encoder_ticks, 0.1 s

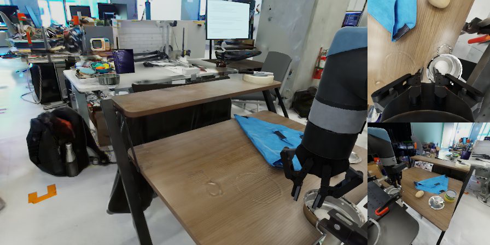R joints -192 -61 135 -163 -90 56, 434 45 35, -1 0 -100, -93 -38 1, 27. Camera 275 434 340, 77 -47 -43, -50 -86 4
-135,1353,3579,192,1026,2683,27

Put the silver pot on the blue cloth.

-135,1354,3582,182,1023,2684,0
